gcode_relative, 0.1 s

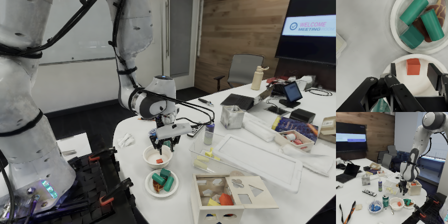R 431 9 135, 3 -1 -100, -98 22 -3, 50. Camera 133 -493 636, 46 76 -46, 85 -52 0

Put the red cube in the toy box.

G91 G1 X-1.1 Y6.4 Z-2.4 A0.0 B0.0 C0.0 S50.0
